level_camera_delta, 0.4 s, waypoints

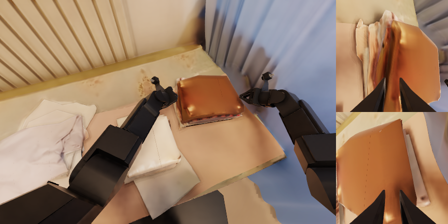R 348 568 417, -43 70 57, 88 46 9, 21. L 26 583 431, 52 63 58, 73 -68 9, 21. Base. Camera 710, -1 86 51, 100 1 0

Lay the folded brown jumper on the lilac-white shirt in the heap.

R506503502500500500501 L496505504500500500501 B500500500
